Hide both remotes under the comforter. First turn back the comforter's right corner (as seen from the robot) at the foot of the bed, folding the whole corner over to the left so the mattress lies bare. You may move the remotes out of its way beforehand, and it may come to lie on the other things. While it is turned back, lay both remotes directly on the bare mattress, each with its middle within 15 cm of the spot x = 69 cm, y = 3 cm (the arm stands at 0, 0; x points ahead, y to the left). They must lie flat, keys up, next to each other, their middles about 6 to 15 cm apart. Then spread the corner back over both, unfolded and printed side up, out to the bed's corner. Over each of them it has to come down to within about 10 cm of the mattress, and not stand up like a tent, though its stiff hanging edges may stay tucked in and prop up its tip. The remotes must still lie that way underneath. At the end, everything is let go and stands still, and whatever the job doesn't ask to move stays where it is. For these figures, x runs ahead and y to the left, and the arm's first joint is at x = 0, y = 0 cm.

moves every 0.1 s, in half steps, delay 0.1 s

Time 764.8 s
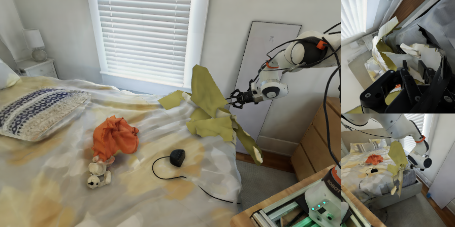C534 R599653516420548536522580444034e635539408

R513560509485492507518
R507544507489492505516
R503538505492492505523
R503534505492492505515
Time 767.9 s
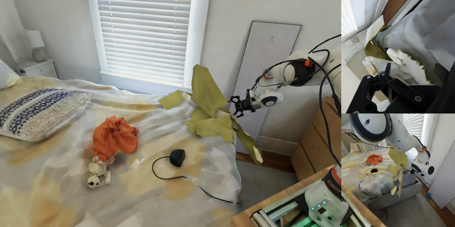C534 R600669516416547527521575437088e638557412

hold
R493502504508496495500
R484506512519490493500
R477508519527486490494
R474514526532484487494
R471520525530486488494
R470524524529486489500
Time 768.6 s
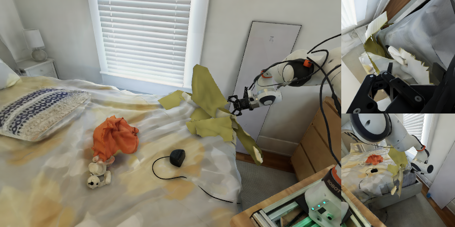C534 R597668518416547526527580446082e637557412

R469524515521490492500
R472522508516496495500
R473518505510498496500
R473514503508500497500
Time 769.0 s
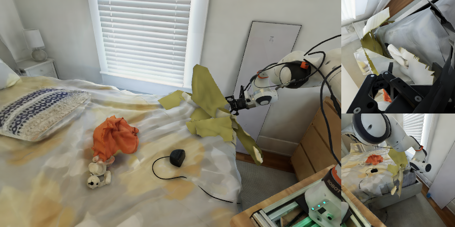C534 R592669518416547525532582453080e635559412

R474512500506502499500
R473510495506502499500
R477504493503506501500
R481498493497508502500
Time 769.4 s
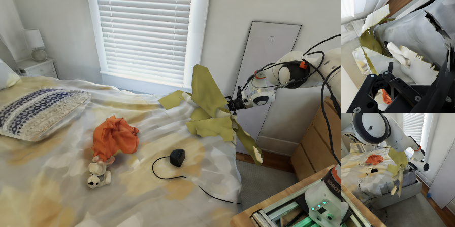C534 R587670517416548524533582454080e633559412

R486488492493512504500
R491480494489514505500
R491474494485516507500
R493472493484518505500
